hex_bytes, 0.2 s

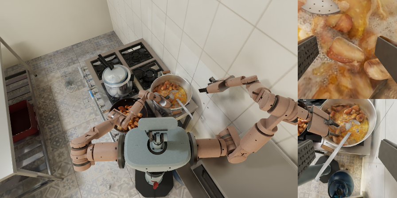R 367 925 629, -39 83 41, 81 10 58, 82. L 158 1306 730, 50 82 28, 61 -10 -79, 74. Camera 1391, -1 86 51, 100 2 0

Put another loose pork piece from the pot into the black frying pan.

8008008008008008000027D37D78648008008001F7
